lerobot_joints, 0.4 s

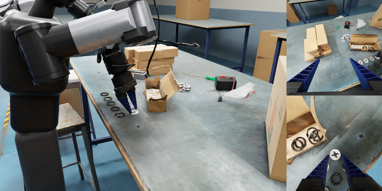R joints -112 -37 91 -119 -86 88 63, 306 -81 17, 29 -32 -90, -72 -69 1, 46. L joints 66 78 100 -140 107 52 73, 340 323 258, 78 -21 -59, -26 -97 -1, 103. Camera -2 -926 439, 36 86 -38, 92 -39 -1
{"right_j1.pos": -112.1, "right_j2.pos": -37.2, "right_j3.pos": 90.6, "right_j4.pos": -118.7, "right_j5.pos": -86.0, "right_j6.pos": 88.0, "right_j7.pos": 63.3, "right_grip.pos": 44, "left_j1.pos": 66.1, "left_j2.pos": 77.9, "left_j3.pos": 100.0, "left_j4.pos": -139.7, "left_j5.pos": 106.8, "left_j6.pos": 51.8, "left_j7.pos": 73.4, "left_grip.pos": 100}

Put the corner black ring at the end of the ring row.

{"right_j1.pos": -114.2, "right_j2.pos": -42.1, "right_j3.pos": 85.5, "right_j4.pos": -114.0, "right_j5.pos": -91.1, "right_j6.pos": 87.4, "right_j7.pos": 39.4, "right_grip.pos": 43, "left_j1.pos": 66.1, "left_j2.pos": 77.9, "left_j3.pos": 100.0, "left_j4.pos": -139.7, "left_j5.pos": 106.8, "left_j6.pos": 51.8, "left_j7.pos": 73.4, "left_grip.pos": 100}
